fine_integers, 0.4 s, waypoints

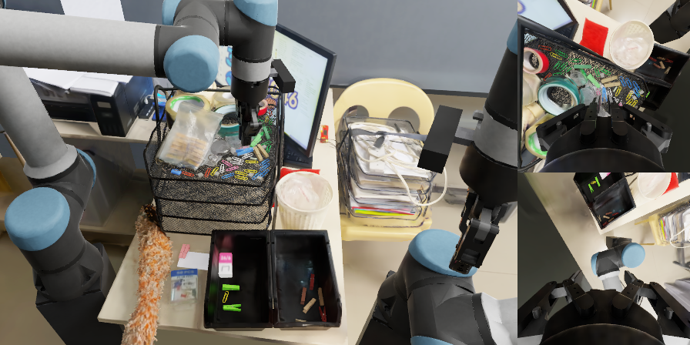R -128 -327 409, 0 -8 -100, 91 -41 3, 85. L 212 3 291, 1 8 -100, -92 -39 -4, 16. Camera -448 -87 794, 73 6 -68, 10 -99 2
-12816,-32664,40939,25788,16725,-681,8492,21213,331,29078,-25588,16948,533,1647

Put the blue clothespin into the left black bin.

-12815,-32672,40943,25785,16722,-682,8490,21159,468,26493,-25509,17065,529,2148
